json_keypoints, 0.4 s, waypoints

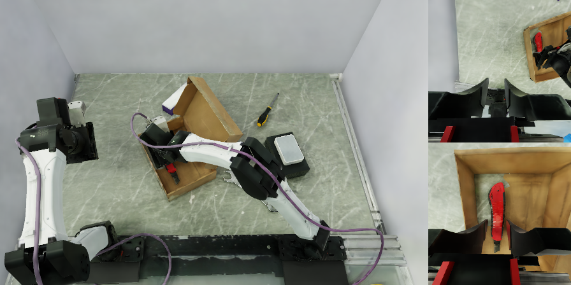R 315 159 30, 53 29 -80, 48 -88 0, 46. L 218 352 215, 49 9 -87, 19 -98 1, 40. Camera -189 2 958, 52 -1 -85, -1 -100 1
{"right": {"points": [251.5, 124.5, 125.9, 298.9, 187.7, 29.8, 330.2, 129.9, 29.6]}, "left": {"points": [159.7, 341.9, 319.5, 224.1, 323.0, 215.6, 212.7, 382.0, 215.2]}}

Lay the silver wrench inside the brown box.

{"right": {"points": [251.7, 126.0, 126.8, 299.3, 190.5, 31.3, 331.3, 130.5, 30.9]}, "left": {"points": [159.5, 341.9, 319.5, 224.0, 323.1, 215.6, 212.8, 381.9, 215.2]}}
